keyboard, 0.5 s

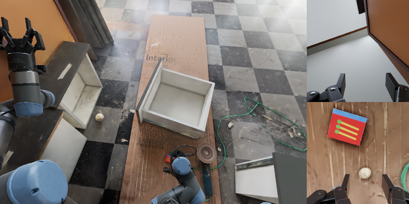R 128 1033 93, 1 100 0, 99 -1 -11, 50. L -459 311 492, -9 -55 83, -96 -16 -21, 61. Camera 1091, 0 87 50, 100 0 0

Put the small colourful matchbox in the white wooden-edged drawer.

R> f13 s1 x12 L> x1
